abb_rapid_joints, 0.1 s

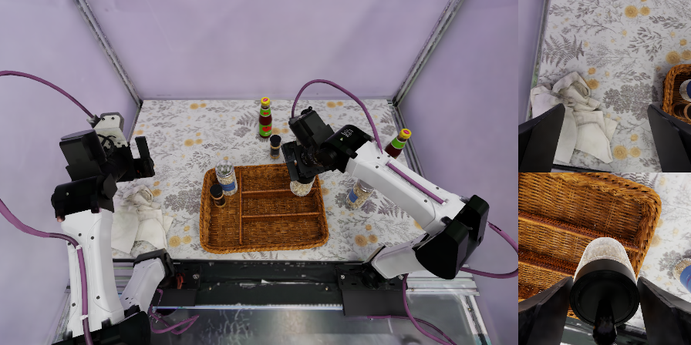R joints 41 85 80 -58 11 19, 264 -103 204, 47 16 -87, 32 -95 0, 66. L joints 15 50 63 -49 8 5, 246 357 277, 81 10 -58, 12 -99 -1, 85. Camera -121 12 855, 50 2 -86, 1 -100 -2
T_ROB_R: MoveAbsJ [40.5,85.5,80.1,-57.6,10.6,19.5], vmax, fine, tool0;
T_ROB_R: g_MoveTo 65.9;
T_ROB_L: MoveAbsJ [15.3,50.2,62.7,-49.4,8.4,5.0], vmax, fine, tool0;
T_ROB_L: g_MoveTo 84.7;

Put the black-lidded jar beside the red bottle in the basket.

T_ROB_R: MoveAbsJ [47.9,89.2,83.5,-60.1,13.7,25.7], vmax, fine, tool0;
T_ROB_R: g_MoveTo 44.9;
T_ROB_L: g_MoveTo 85.0;
